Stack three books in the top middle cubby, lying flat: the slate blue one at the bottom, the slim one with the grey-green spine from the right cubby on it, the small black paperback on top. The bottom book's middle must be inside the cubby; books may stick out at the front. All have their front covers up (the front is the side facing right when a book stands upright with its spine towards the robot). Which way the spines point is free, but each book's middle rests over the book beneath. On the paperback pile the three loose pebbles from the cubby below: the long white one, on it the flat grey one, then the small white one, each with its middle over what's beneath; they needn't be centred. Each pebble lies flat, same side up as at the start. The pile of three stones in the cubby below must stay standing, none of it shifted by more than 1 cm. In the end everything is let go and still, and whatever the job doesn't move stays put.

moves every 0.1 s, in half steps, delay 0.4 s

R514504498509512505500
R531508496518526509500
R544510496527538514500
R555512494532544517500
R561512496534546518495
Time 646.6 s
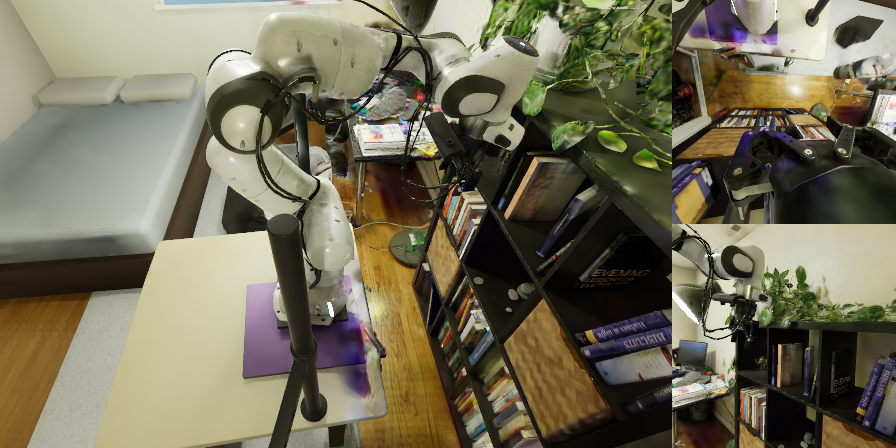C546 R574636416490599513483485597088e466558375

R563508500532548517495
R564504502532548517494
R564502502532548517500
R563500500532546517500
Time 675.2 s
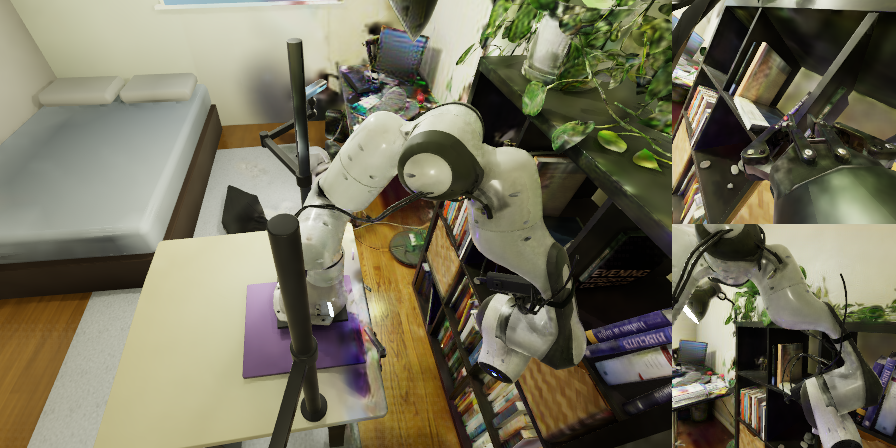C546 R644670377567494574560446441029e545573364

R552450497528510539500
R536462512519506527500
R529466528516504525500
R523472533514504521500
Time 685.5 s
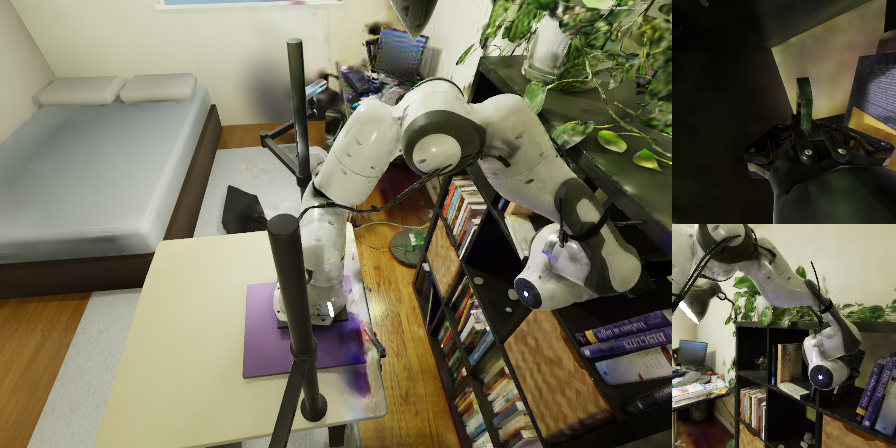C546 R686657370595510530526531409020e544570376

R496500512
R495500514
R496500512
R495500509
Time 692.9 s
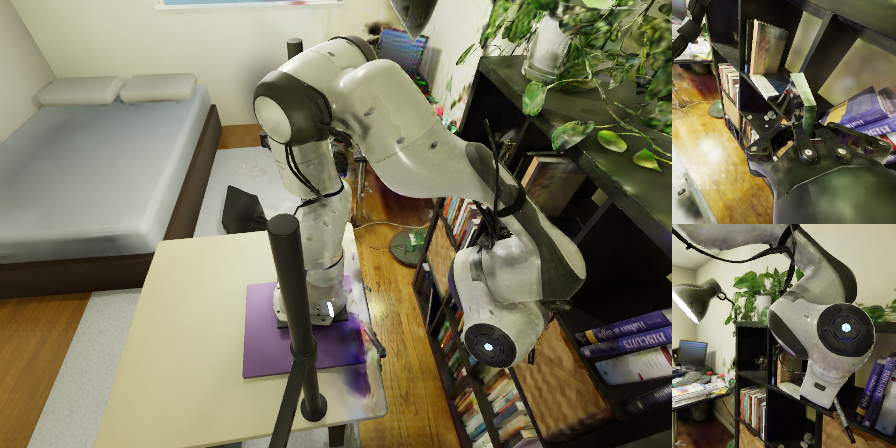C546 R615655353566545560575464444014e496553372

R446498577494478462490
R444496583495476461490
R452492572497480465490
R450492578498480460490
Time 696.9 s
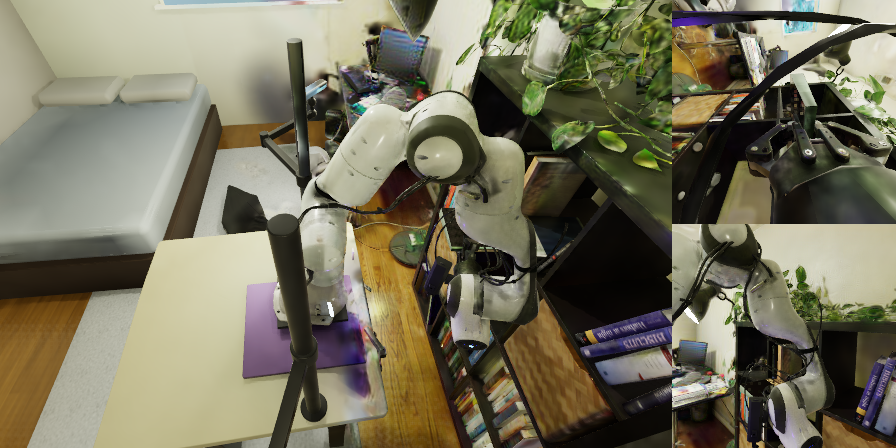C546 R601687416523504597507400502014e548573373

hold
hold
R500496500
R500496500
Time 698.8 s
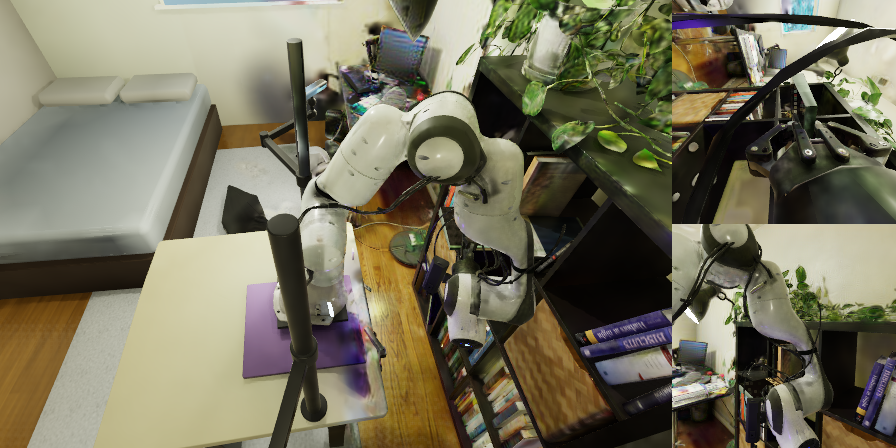C546 R600686417524502597504400501014e548573374

hold
R530502500
R560504501500500503490
R566504503
R584510506
R594520506502498504490
R579526505
R585536505
R592542502
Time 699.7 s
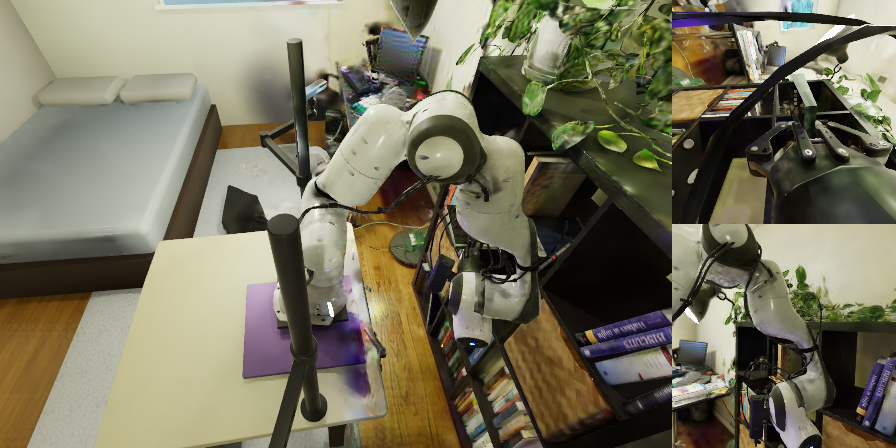C546 R605684417525501597503400501014e548573374

R574540502
R583540503
R590540504
R603540504
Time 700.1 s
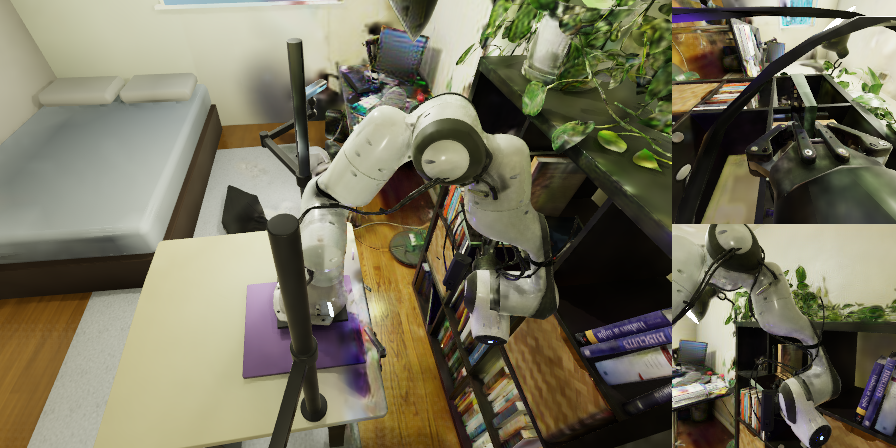C546 R616683417526501597503400500014e550575375

R613542504
R585550505
R555558504
R526564502
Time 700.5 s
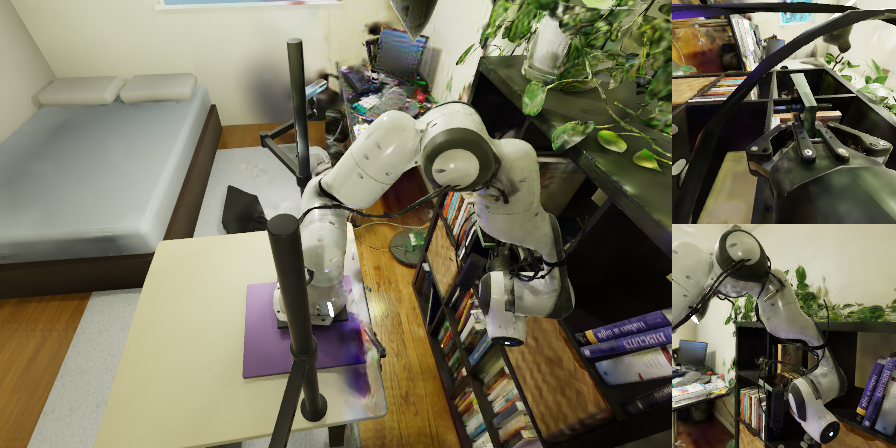C546 R625684417526501597503400500014e554579375

R512564501
R509556502
R509548502
R512538501503500500531
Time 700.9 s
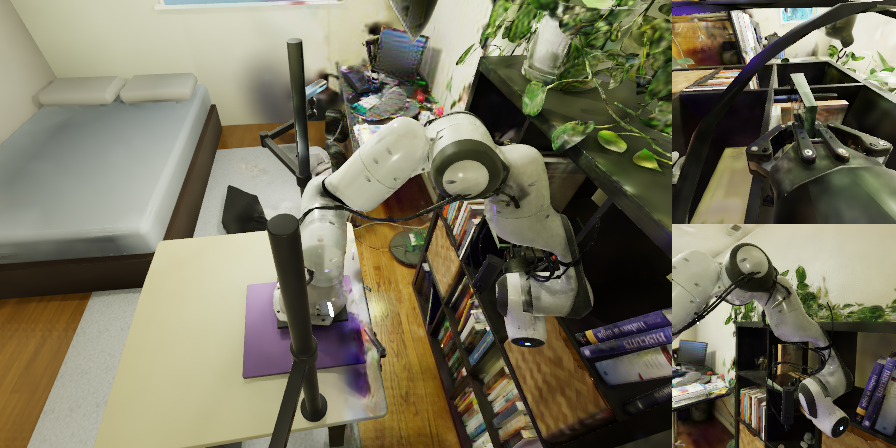C546 R637686418525501597503400501014e559584376

R513532503503498500531
R513528503501498498531
R512528501501498498520
R509530502503498500507
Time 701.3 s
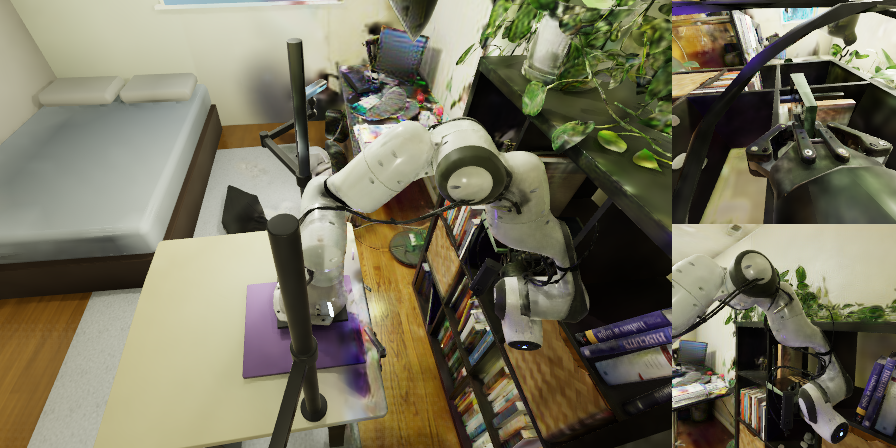C546 R636691418525502597506400501014e561587376

R507532500
R507532500
R506528499
R502522497
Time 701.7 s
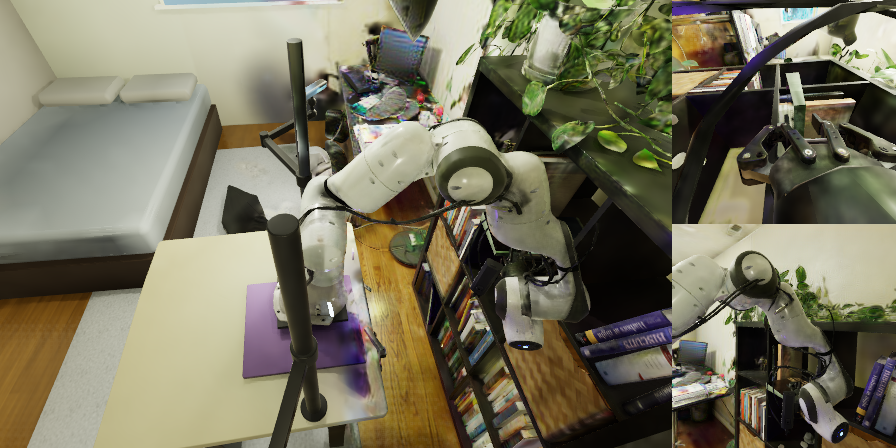C546 R637690418525502597505400501045e561588376

R498512496
R498504496
R498496499
R469494504498506499500
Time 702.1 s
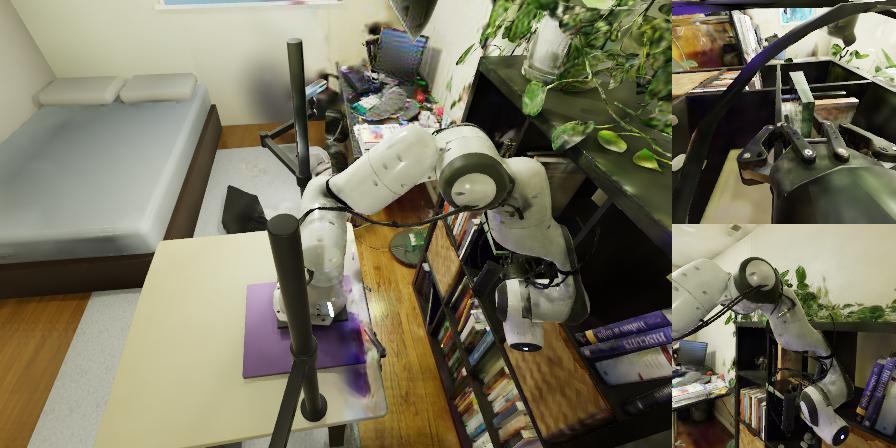C546 R638693418524501597505400500045e563590375

R438494508498510499500
R433492509499512502500
R414488517499514502500
R405480525499516502500
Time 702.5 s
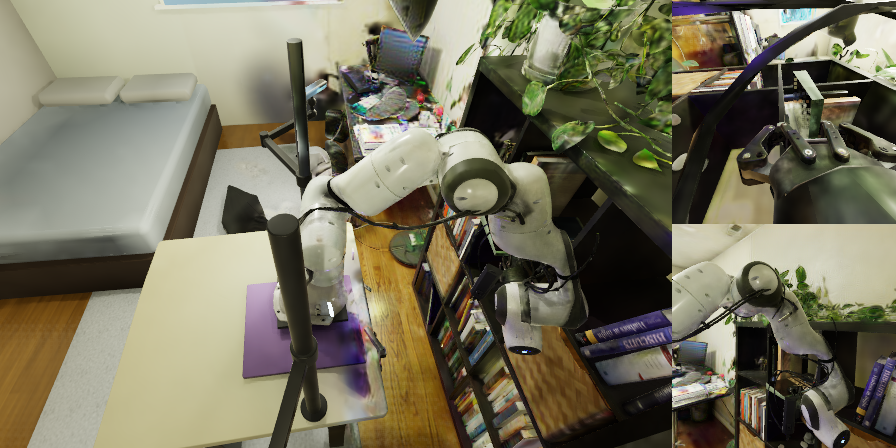C546 R638695418524500597505400499045e564592375

R411480527497514500500
R408472538496514502500
R406466544495514504500
R408464548495512504500
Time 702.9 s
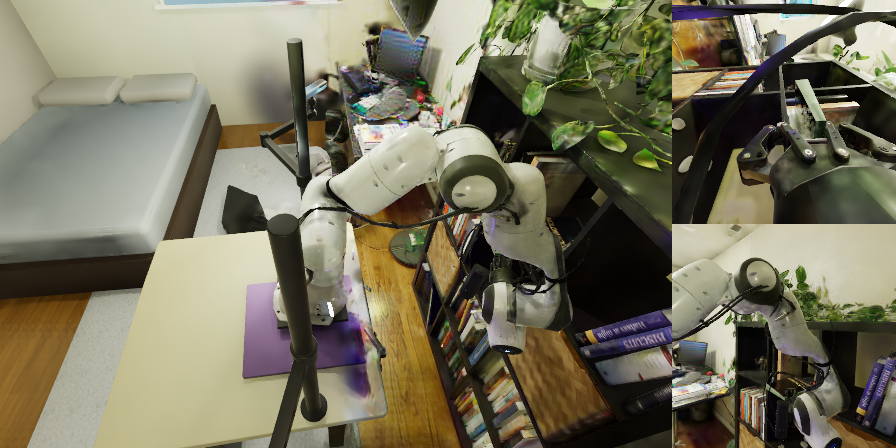C546 R632697418528499596504400498045e563591375

R431452538493510502500
R455440523493506502500
R504450511493504502500
R544464506492504504500
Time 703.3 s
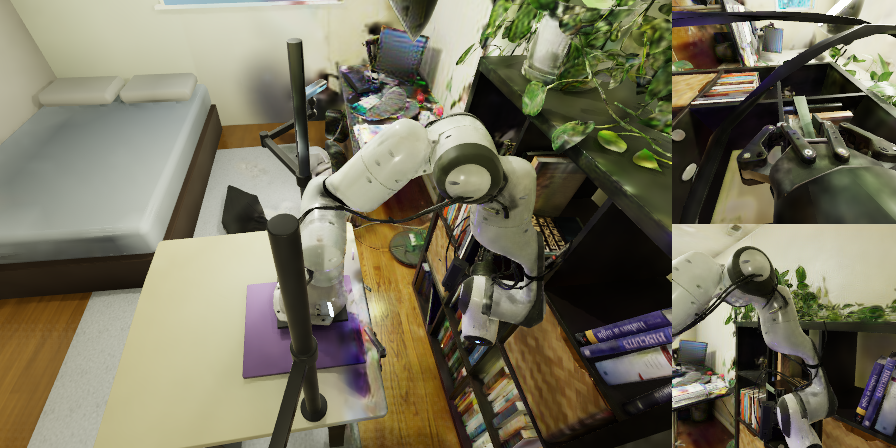C546 R620695423534497594503400496045e559584376

R545480504494502505500
R557492508495500506500e496496502
R563498510497498508500
R562502508497500508500
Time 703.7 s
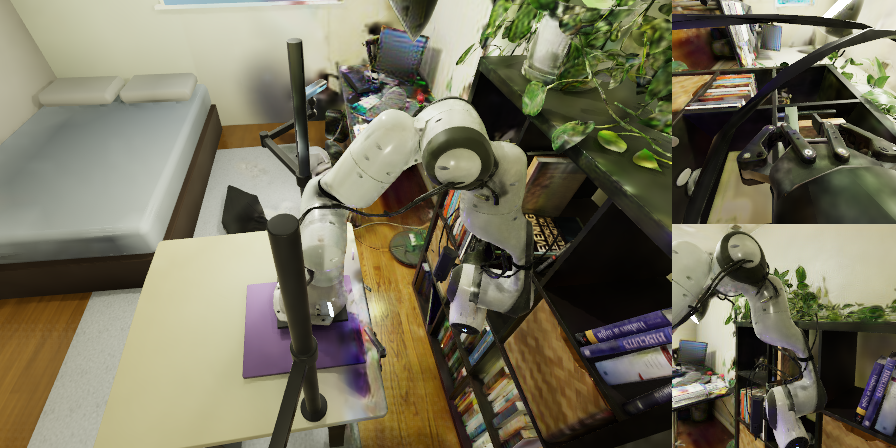C546 R615689426536497593502400496045e554578377

R563504503498500509500
R556510500498502509500
R550512498498502509500
R541514499498502509500
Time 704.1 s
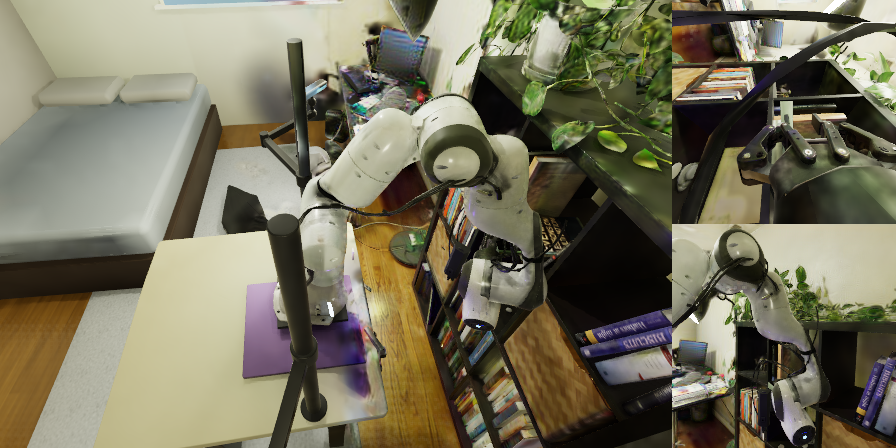C546 R623686426537498593501400498045e553577377

R536514500500502507500
R533512500500502507500
R530512500498500509500
R528510499498500509500
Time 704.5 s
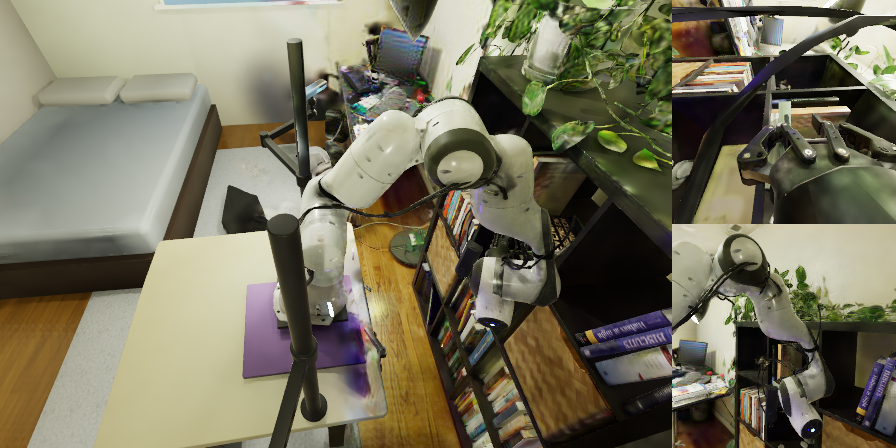C546 R632685427537499593501400498045e554579378

R528510499498502509500
R523510500497502508500
R517510501497502508500
R512510501497502508500
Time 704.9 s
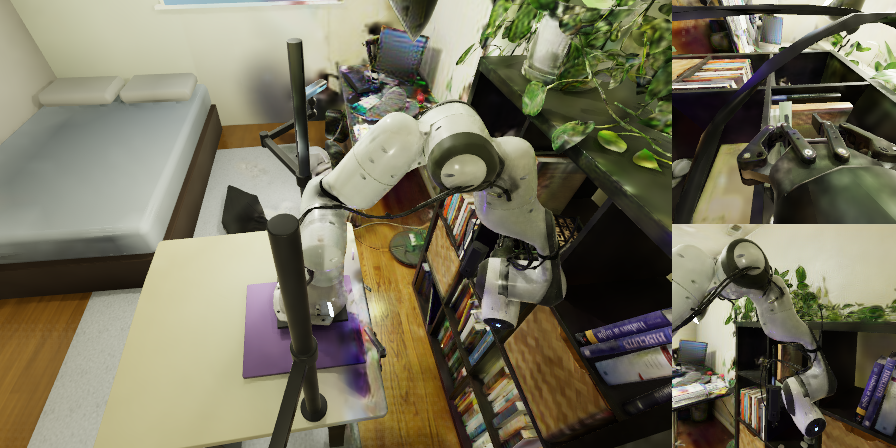C546 R636686427537498593501400498045e556581378

R509510502498502509500
R507510500500502507500
R507510500500502507500
R507510500498500506500
